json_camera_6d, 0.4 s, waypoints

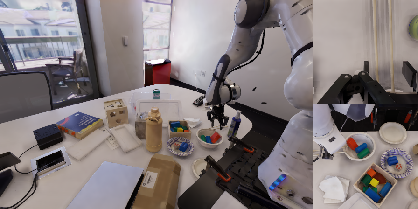R 393 146 998, 12 90 41, 63 26 -74, 55. Camera 647, 2 -88 -48
{"arm": {"position": [0.393, 0.146, 0.998], "rotation": [0.772, -0.344, 0.535, 0.625, 0.257, -0.737], "gripper": 0.055}}

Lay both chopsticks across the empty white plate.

{"arm": {"position": [0.393, 0.146, 0.998], "rotation": [0.771, -0.345, 0.536, 0.626, 0.256, -0.736], "gripper": 0.015}}
